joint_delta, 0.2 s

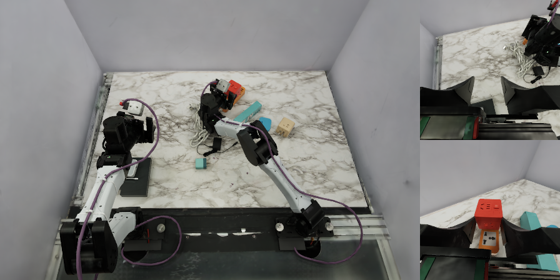R joints 38 161 120 48 76 -8, 582 -58 77, 79 -62 2, -62 -79 0, 60. L joints 1 58 34 4 15 5, 339 276 183, 91 -22 -35, -24 -97 0, 68. Camera -168 41 960, 49 -1 -87, -1 -100 0

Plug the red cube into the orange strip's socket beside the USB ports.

R500497503506503499458 L500500500500500500501
